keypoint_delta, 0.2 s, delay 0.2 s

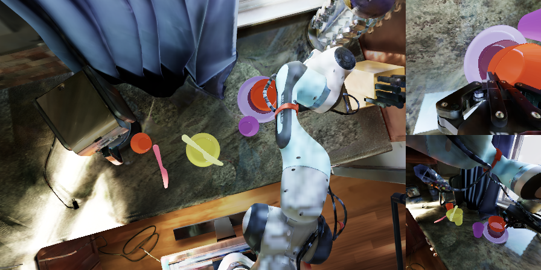R 293 1188 245, -25 97 -6, -94 -26 -23, 2. Camera 1300, 0 100 7, 100 0 0

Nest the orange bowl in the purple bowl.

R500503498496499499504501501
